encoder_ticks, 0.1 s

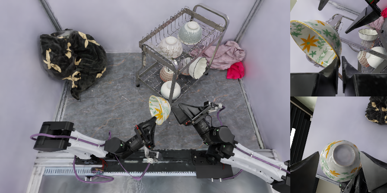R joints 60 16 9 30 23 83, 148 -108 309, 75 56 35, 27 23 -93, 77. L joints -93 72 16 76 -33 86, 105 -9 266, 51 -81 29, -9 -38 -92, 4. Camera -170 9 954, 50 3 -87, 1 -100 -3
2734,2236,2149,2385,2312,2992,77,989,2867,2233,2910,1668,3024,4

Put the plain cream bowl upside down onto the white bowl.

2769,2355,2141,2551,2380,2988,78,991,2867,2233,2906,1672,3024,0
